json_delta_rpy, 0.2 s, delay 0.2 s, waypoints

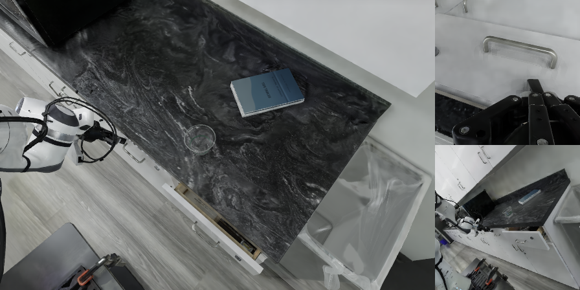R 508 371 -71, 49 -30 -82, -3 93 -36, 0. Camera 397 -214 843, 33 31 -89, 69 -73 0

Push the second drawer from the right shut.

{"arm": {"position": {"x": 12.1, "y": -2.0, "z": 1.0}, "rotation": {"roll": -1.2, "pitch": 0.6, "yaw": 0.9}}}
